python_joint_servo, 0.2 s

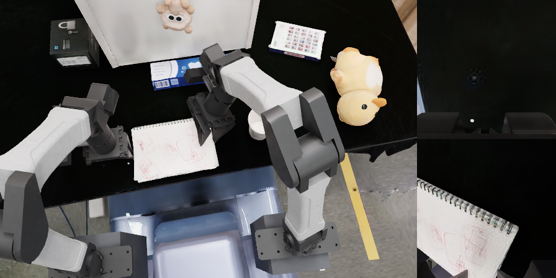R joints 21 114 79 -55 -27 2, 269 -65 36, -16 41 -90, 28 -85 -44, 40. L joints -15 98 59 -55 -3 -108, 262 143 19, -6 6 -100, 100 5 -6, 12. Camera 3 -48 830, 32 -2 -95, -11 -99 -2
right.servo_j([0.365, 1.996, 1.382, -0.967, -0.463, 0.041])
right.gripper.move(0.040)
left.servo_j([-0.266, 1.707, 1.028, -0.962, -0.045, -1.882])
left.gripper.move(0.012)

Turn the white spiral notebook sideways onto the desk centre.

right.servo_j([0.365, 1.997, 1.374, -0.943, -0.528, 0.028])
right.gripper.move(0.039)
left.servo_j([-0.271, 1.695, 1.026, -0.931, -0.011, -1.892])
